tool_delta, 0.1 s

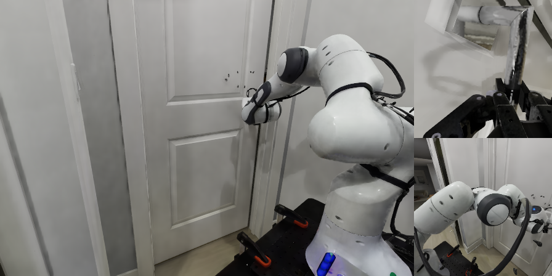R 267 353 1285, -7 69 72, 64 58 -49, 19. Camera 587, 1 34 94, 100 -4 0

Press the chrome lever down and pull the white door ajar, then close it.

R504475518500499512481
